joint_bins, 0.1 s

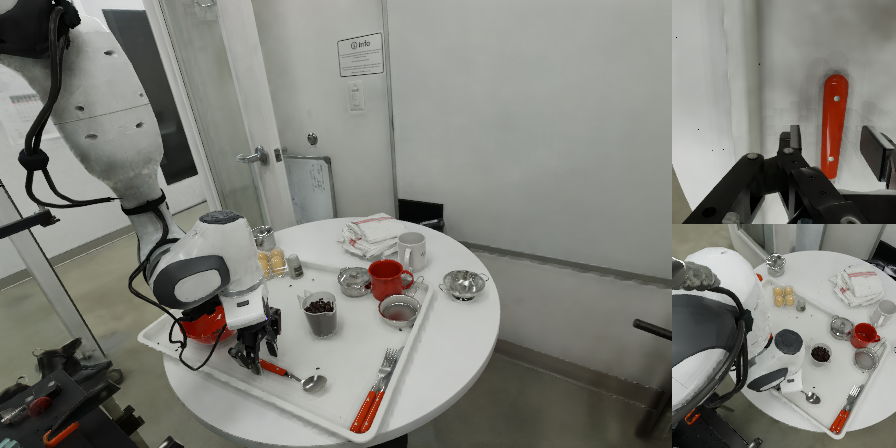R joints -2 35 -1 -141 16 177 66, 434 -51 35, -1 1 -100, 100 9 -1, 44. Camera 136 -516 578, 72 54 -43, 54 -83 -14

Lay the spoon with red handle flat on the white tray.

128 128 128 128 128 128 128 132
